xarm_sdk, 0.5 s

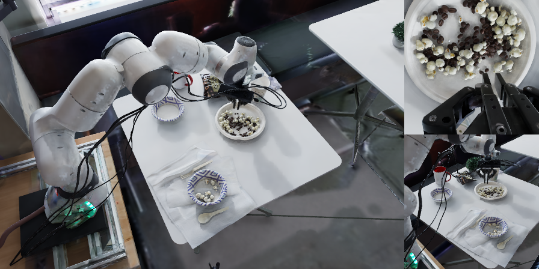R 680 180 66, -1 -1 -100, -73 68 0, 14. Camera 219 -604 1115, 21 54 -82, 93 -36 0
arm.set_servo_cartesian([680.3, 180.3, 66.3, -180.0, -0.6, -132.9])
arm.set_gripper_position(140)

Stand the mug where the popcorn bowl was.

arm.set_servo_cartesian([638.3, 240.5, 147.3, -179.5, 0.1, -134.4])
arm.set_gripper_position(327)
